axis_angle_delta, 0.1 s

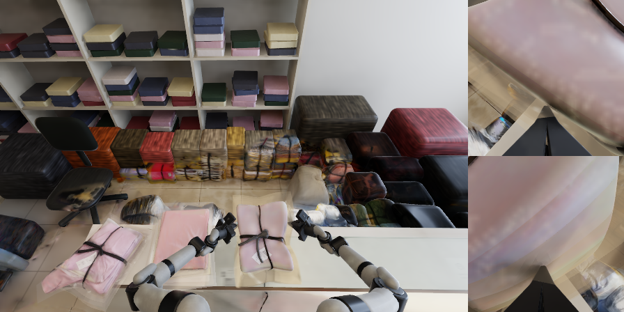R 538 -185 157, 51 73 -45, 83 -55 4, 0. L 526 72 152, 57 -70 -44, -79 -62 -4, 0. Camera -52 53 1212, 71 3 -71, 3 -100 -2

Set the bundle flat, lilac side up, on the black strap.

right position: 0.0 1.8 -1.8; rotation: -0.17 0.64 0.75 3.3
left position: -0.3 -2.0 -1.4; rotation: -0.18 0.74 -0.65 2.2
